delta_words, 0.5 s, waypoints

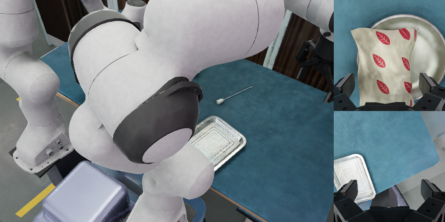R 365 510 530, 0 100 0, 43 0 -90, 85. L -107 867 992, 0 100 -1, -66 0 -75, 85. Camera 909, 0 75 66, 100 0 0

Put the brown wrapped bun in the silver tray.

R right 0 close 1 L down 11 away 1 tipaway 0 close 40
